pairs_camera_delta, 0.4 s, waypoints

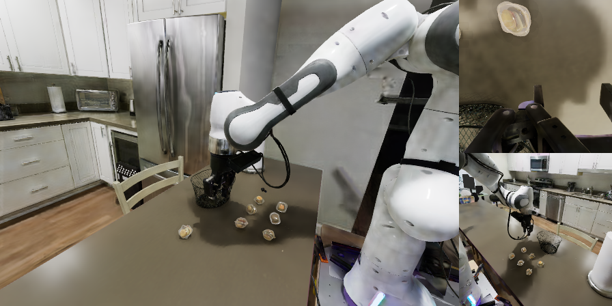R -35 154 649, -8 94 34, -59 23 -78, 56. Camera 483, 7 -94 -33

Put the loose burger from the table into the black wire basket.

position x=-103 y=-7 z=-55 rotation rx=-0.5 ry=+0.3 rz=-1.1 grip=-1
